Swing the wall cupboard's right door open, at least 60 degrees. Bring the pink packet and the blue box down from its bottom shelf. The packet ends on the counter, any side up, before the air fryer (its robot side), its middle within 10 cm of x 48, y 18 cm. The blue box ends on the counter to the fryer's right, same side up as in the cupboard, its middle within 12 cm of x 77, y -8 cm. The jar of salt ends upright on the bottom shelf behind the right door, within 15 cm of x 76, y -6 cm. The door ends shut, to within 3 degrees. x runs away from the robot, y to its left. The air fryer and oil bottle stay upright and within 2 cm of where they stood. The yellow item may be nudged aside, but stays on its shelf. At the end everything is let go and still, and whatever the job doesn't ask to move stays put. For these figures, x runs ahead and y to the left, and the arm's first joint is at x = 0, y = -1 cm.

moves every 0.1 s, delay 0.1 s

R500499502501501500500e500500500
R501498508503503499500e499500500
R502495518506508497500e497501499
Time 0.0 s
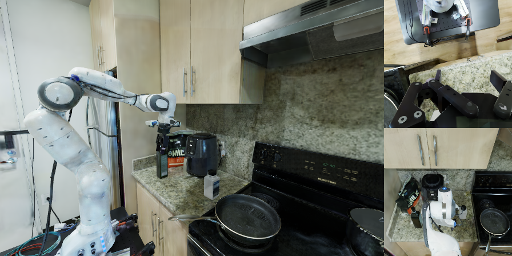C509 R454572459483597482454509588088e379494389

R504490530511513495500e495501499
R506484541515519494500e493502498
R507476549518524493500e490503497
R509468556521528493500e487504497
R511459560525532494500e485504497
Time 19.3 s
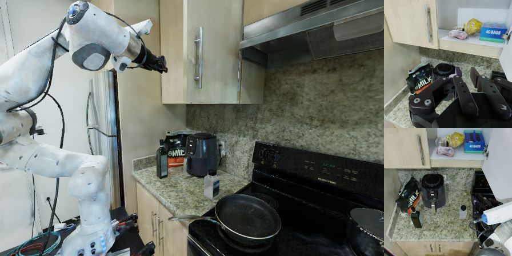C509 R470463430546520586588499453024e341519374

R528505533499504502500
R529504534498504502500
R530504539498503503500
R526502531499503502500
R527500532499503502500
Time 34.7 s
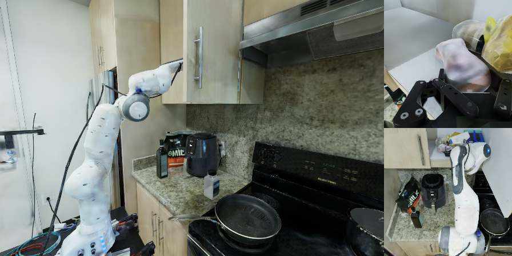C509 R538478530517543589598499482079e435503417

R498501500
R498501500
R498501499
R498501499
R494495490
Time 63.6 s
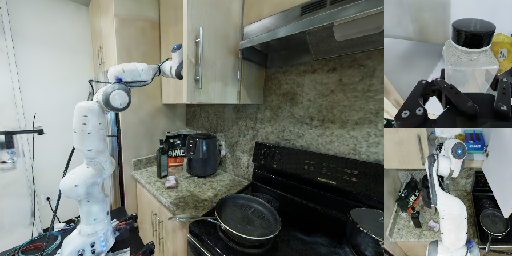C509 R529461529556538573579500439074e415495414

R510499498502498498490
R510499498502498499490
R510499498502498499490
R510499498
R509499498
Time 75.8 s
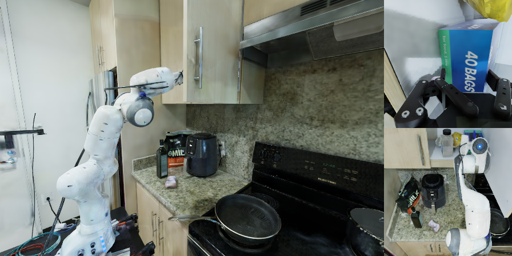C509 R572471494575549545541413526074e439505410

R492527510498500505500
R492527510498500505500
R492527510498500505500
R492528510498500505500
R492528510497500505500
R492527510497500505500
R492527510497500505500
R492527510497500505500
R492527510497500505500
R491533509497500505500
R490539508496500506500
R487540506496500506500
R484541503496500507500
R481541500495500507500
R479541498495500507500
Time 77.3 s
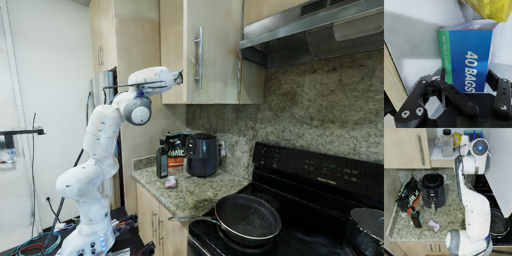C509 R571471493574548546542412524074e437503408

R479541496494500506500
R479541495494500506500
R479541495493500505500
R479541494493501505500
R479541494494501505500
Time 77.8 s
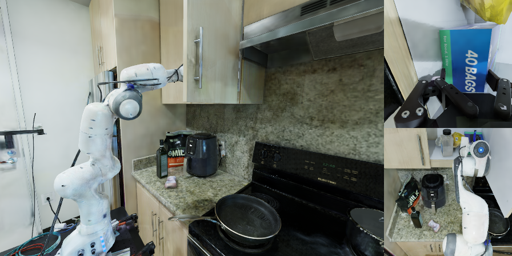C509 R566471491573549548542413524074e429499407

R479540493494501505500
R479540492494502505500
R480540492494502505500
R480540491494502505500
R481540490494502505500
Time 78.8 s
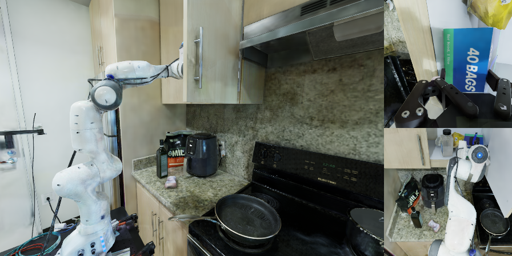C509 R555471487573549548542413525074e412494410

R485540484494503505500
R486539484495503505500
R487538484495503505500
R490525486496503504500
R493513488497502502500
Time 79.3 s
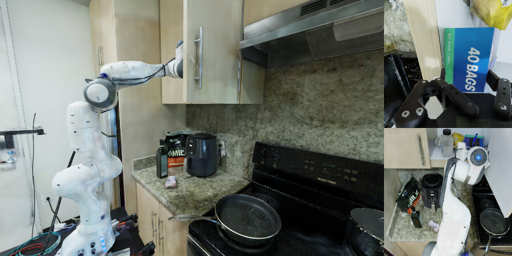C509 R551471485573549547541413526074e406493413

R496499490499502501500
R497485491500502499500
R498486492
R498488493
R499495496
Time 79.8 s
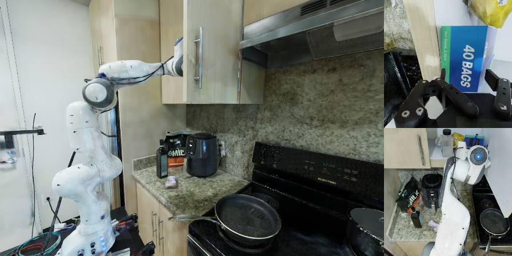C509 R550468483574549546541413526074e405493413

R500498497
R500500497
R500500497
R500500497
R500500497
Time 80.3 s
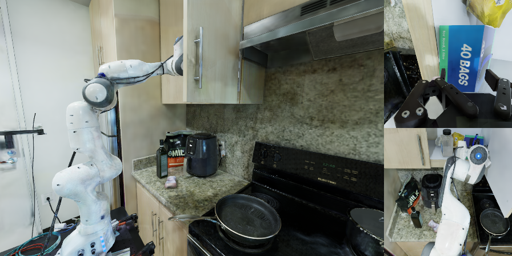C509 R550467483574548546541412526074e405493413

R499500498
hold
hold
hold
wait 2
R502501507498500503514
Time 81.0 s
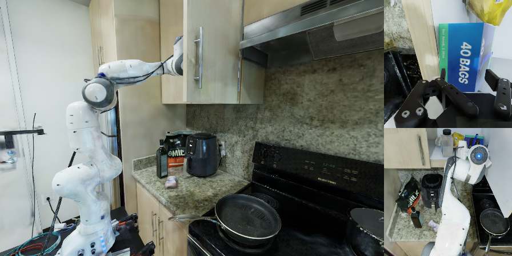C509 R550467482575548546541412525074e406493413

R506503513496500506514
R510502521496499509511
R514499524497497510500
R515499518501496508500
R515500513504495506500
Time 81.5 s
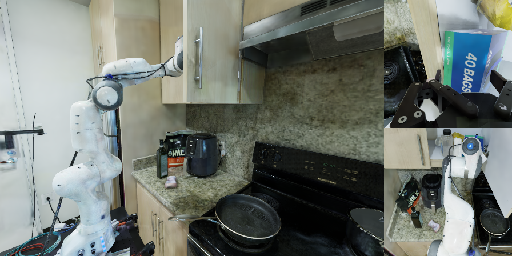C509 R550470486572559536549419533088e413494411

R513507508505495504500
R507511508503496503500
R501521509501496504500
R497531509499496505500
R496536508499496506500
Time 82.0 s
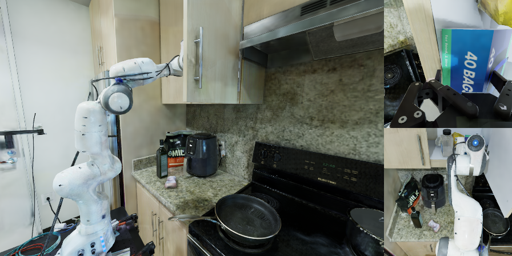C509 R554472487569561539552421531088e421496408

R496540507498497506500
R494540506496497505500
R492540504495497505500
R489539502495497506500
R486539500495497506500
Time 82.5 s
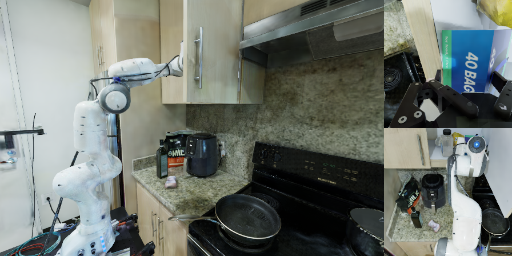C509 R553473487569560541553420529088e419495408

R485539498495497506500
R485539496494497506500
R485539495494498505500
R485539494494499505500
R487539494494499505500
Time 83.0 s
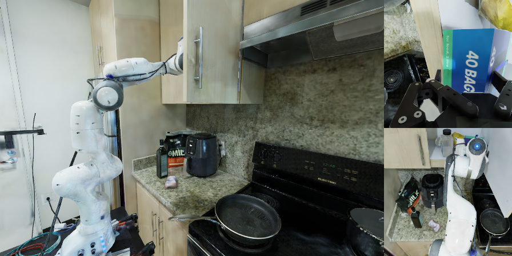C509 R549473486567560543553420530088e413494410

R490539494494499505500
R493531495494499504500
R497522496495499503500
R499508498497498502500
R500495498498498500500
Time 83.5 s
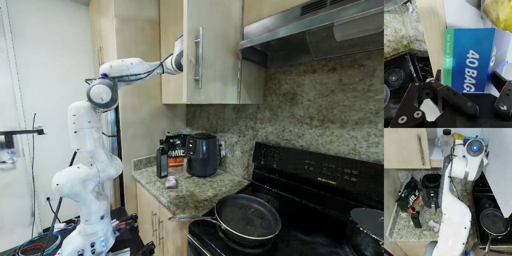C509 R546472485568560541552420530088e408494413

R500491498501498496500
R500488498504498491500
R498491498507498486500
R498497496508499481500
R497507495506501483500
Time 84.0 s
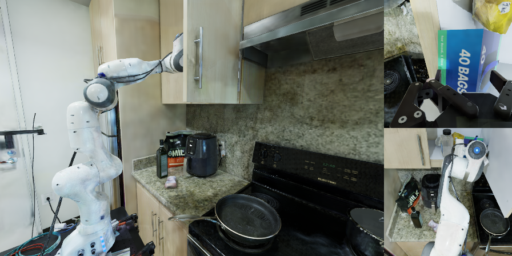C509 R546468485570554546547416526088e405493414

R497515493504502486500
R498517493503502489500
R501516493502501490500
R504512495504501487500
R507509498507501483500
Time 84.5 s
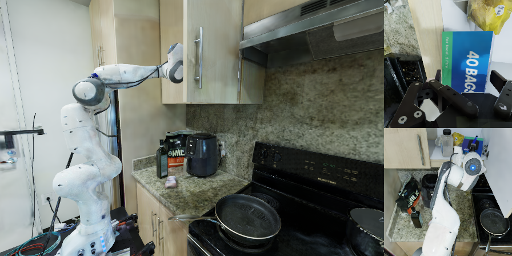C509 R545471485577541549536409520088e394494417

R508507500510501479500
R509508500511501477500
R507509498507501483500
R510507499507502483500
R511498496506501485500
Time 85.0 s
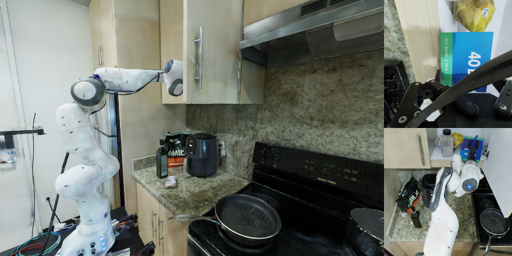C509 R546470486583515554514401506088e392493414

R512499497505502486500
R512505502503502490500
R512505504501503493500
R512505505499503496500
R512505503498503498500
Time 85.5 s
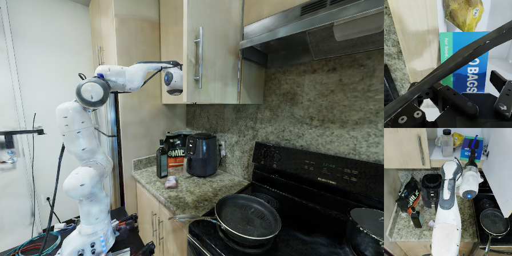C509 R546470486584500555502400498088e397492409

R511506501498503499500
R509506500498504499500
R508506499498504499500
R507506500498503499500
R505505500
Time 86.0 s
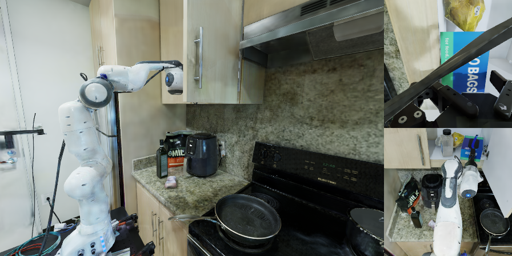C509 R548470486584500554500400499088e400492410

R503504499
R501502499
hold
hold
hold
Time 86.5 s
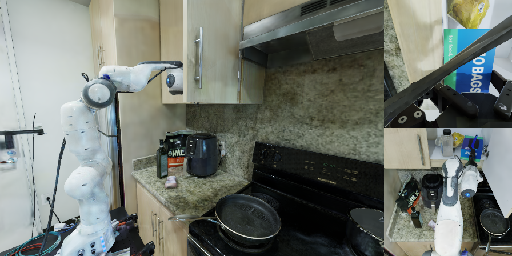C509 R549471486585500552500400500088e402493410

hold
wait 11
R500502500
R500502500500500500460
R500502500500500500460
R500501499500500500460
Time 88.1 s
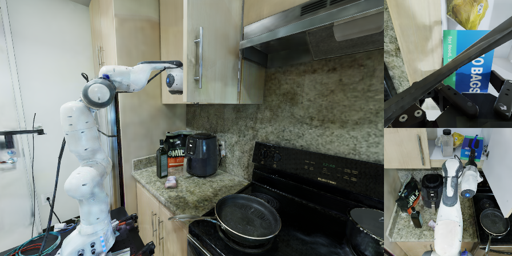C509 R549471486585500552500400500080e401493410

R501500500500500500460
R501499500500500500460
R501499500500500500460
hold
hold
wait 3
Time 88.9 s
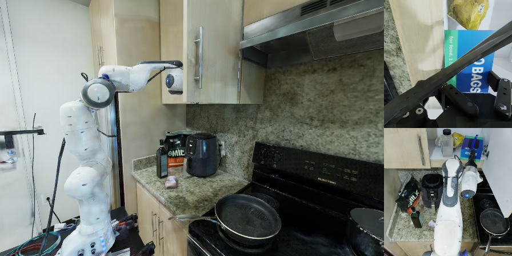C509 R549471486585500552500400500076e401493410

hold
hold
hold
R495491496
R488483492
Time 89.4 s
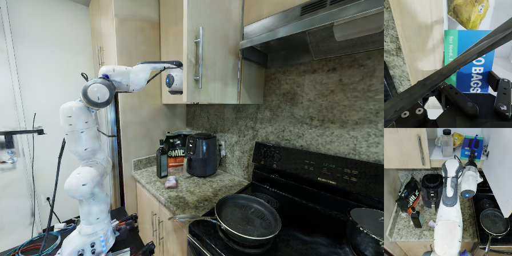C509 R549471486585500552500400500076e400493410

R476481484500498501490
R464482477500497501490
R463487476500497501490
R458490472500496502490
R456494470499495502490
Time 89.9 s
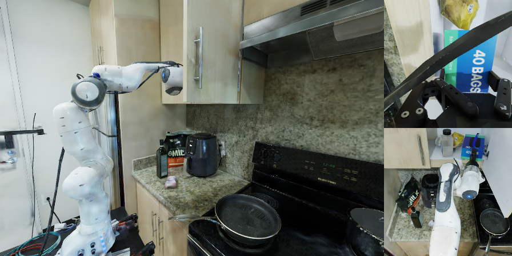C509 R543466481585500553500400500076e392492408

R459497470499496502490
R457498467499495502490
R454498467499495502490
R456498469500494502490
R454497469500494502490
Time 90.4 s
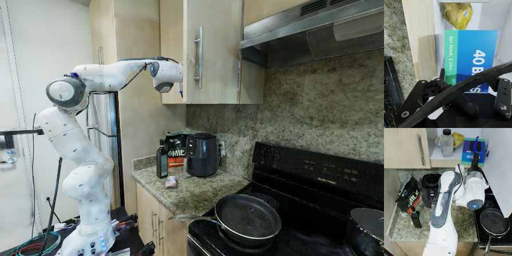C509 R531464471582503557502400502076e377494404

R452497469500493502490
R453497470500493502490
R452499469500492502490
R451500469500491502490
R452501471500491502490
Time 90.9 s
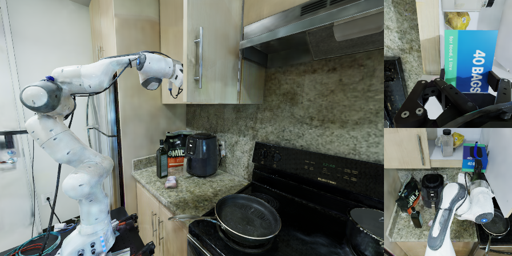C509 R517464460577506563504400504075e362499400

R456512475500491502490
R460523480500491502490
R465530485500492502490
R474537493499492501490
R481541498499493499490
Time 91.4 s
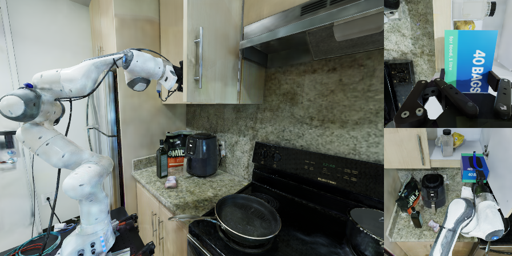C509 R506471451572510569508401506075e351506396

R486543502499493499490
R489529503500494498490
R490526503501494497490
R490526503501495497490
R491531503501495497490
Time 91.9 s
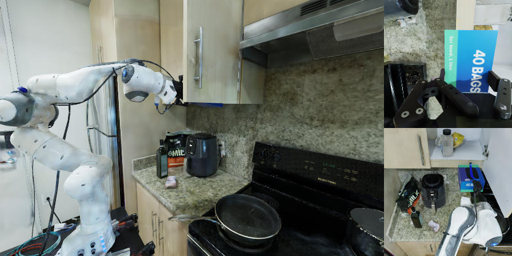C509 R504489451568516571512401511075e348508392

R491521502502495497490
R492522502502496497490
R492524502502496496490
R492530503502495497490
R493521502502496496490
